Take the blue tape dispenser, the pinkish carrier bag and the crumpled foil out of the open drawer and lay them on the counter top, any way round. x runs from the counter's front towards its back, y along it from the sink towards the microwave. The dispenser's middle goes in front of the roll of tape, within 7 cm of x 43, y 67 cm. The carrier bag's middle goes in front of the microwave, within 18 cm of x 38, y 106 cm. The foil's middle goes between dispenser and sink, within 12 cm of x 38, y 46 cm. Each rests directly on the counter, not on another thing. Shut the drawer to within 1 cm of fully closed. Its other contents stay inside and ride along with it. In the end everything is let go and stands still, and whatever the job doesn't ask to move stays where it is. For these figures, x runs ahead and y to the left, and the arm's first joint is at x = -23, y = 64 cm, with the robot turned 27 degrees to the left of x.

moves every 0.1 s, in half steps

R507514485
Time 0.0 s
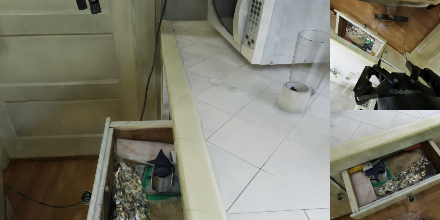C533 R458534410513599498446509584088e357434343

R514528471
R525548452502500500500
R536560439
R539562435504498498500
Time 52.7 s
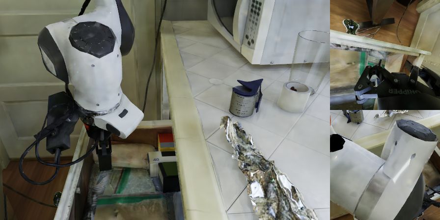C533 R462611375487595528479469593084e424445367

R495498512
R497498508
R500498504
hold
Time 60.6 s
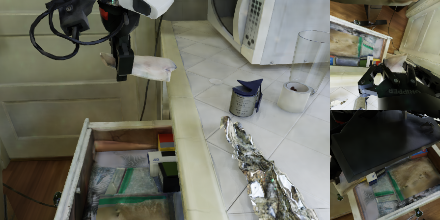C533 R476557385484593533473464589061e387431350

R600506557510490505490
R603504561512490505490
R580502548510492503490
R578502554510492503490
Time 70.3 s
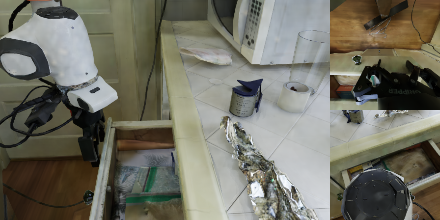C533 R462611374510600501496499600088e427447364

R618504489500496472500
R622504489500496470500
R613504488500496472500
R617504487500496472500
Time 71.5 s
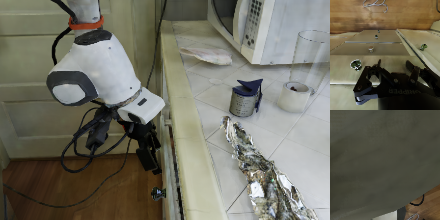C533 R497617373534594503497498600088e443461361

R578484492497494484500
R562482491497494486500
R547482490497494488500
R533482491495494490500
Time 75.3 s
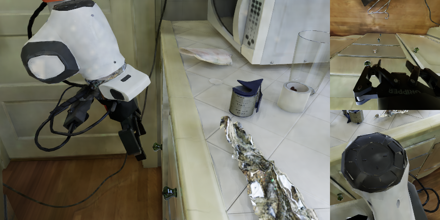C533 R488604371530595502495500600088e428447363

hold
hold
hold
hold
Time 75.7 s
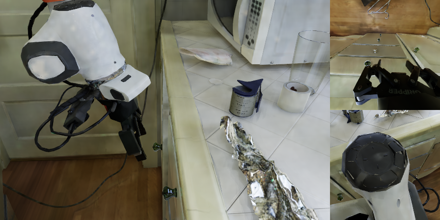C533 R488604371530595502495500600088e428447363

hold
hold
hold
hold
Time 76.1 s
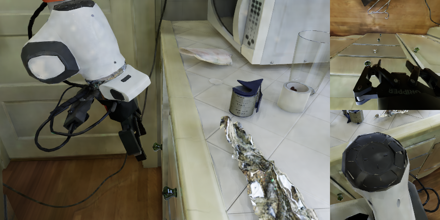C533 R488604371530595502495500600088e428447363

hold
hold
hold
hold
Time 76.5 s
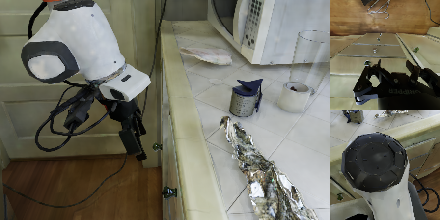C533 R488603371530595502495500600088e428447363

done
